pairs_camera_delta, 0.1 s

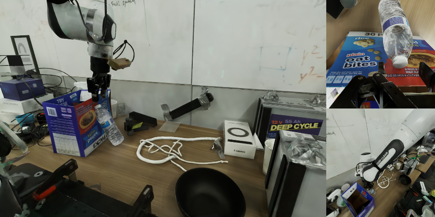R -273 -46 688, -18 91 37, -17 34 -93, 53. Camera 416, -3 -94 -34

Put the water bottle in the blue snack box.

position x=-5 y=+19 z=+9 rotation rx=+0.0 ry=-1.4 rz=-0.5 grip=+1
